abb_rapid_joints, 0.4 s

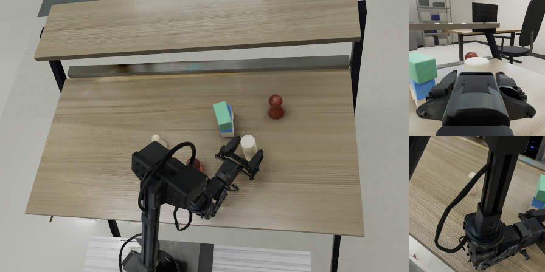R joints -32 29 61 -3 -91 0, 276 -166 61, 85 -52 0, -52 -85 -1, 50. Camera -2 -249 766, 39 23 -89, 9 -97 -21
MoveAbsJ [-31.9,29.4,61.3,-2.6,-91.5,0.3], vmax, fine, tool0;
g_MoveTo 49.8;

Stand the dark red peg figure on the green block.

MoveAbsJ [-32.2,11.1,71.6,-2.6,-82.8,-0.8], vmax, fine, tool0;
g_MoveTo 50.5;
